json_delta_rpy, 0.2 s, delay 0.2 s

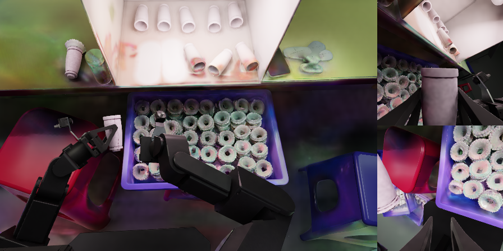R 374 -89 -4, 23 45 -87, 6 -89 -45, 24. L 438 12 36, 69 -72 -9, -34 -43 84, 46. Camera 107 -176 750, 42 -5 -91, -5 -100 3

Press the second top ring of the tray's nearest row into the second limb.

{"right": {"position": {"x": 2.0, "y": -8.5, "z": -29.4}, "rotation": {"roll": -4.6, "pitch": 5.2, "yaw": 0.5}, "grip": 0.25}, "left": {"position": {"x": 0.7, "y": 4.7, "z": -3.9}, "rotation": {"roll": 4.0, "pitch": -7.5, "yaw": -1.6}, "grip": 0.01}}
